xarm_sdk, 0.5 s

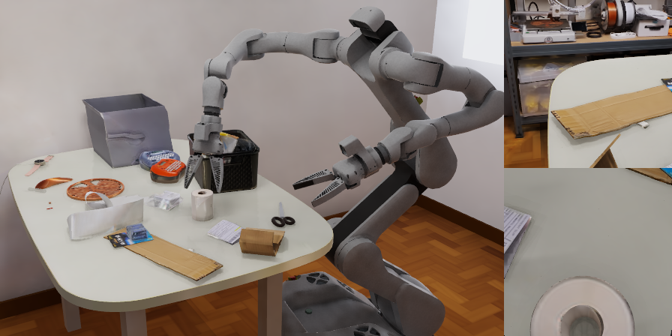R 547 -99 103, 25 34 -91, 80 -60 0, 104. L 339 257 186, 93 -1 -36, -1 -100 0, 119. Camera 1025 1683 841, -32 -88 -34, -94 34 0
right.set_servo_cartesian([547.1, -98.8, 102.6, -180.0, -24.7, 53.3])
right.set_gripper_position(736)
left.set_servo_cartesian([338.7, 256.8, 186.1, 179.3, -68.7, -0.1])
left.set_gripper_position(842)

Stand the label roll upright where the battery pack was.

right.set_servo_cartesian([552.0, -87.1, 71.7, -180.1, -24.3, 53.9])
right.set_gripper_position(458)
left.set_gripper_position(847)
